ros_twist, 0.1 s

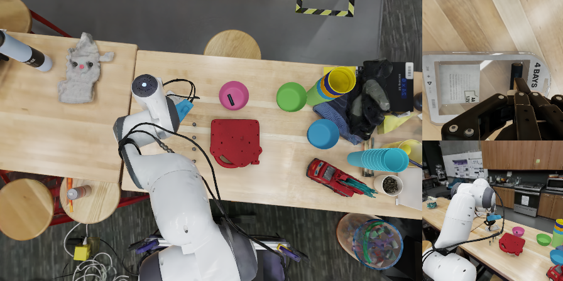R 605 215 37, -8 8 -99, -79 60 12, 0. Camera 449 -3 963, 6 3 -100, -1 -100 -3

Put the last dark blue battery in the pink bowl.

twist: {linear: {x: 0.003, y: 0.002, z: 0.003}, angular: {x: 0.00, y: 0.00, z: 0.00}}
gripper: {position: 0.000}
